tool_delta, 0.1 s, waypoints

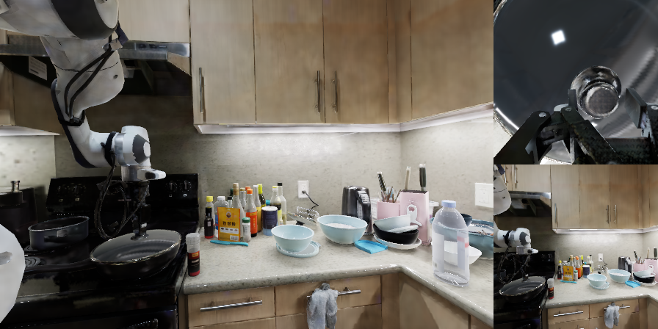R -374 222 673, 0 100 0, -75 0 67, 52. Camera 396, 0 1 100, 100 3 0

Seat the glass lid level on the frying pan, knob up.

R502499501499501500519
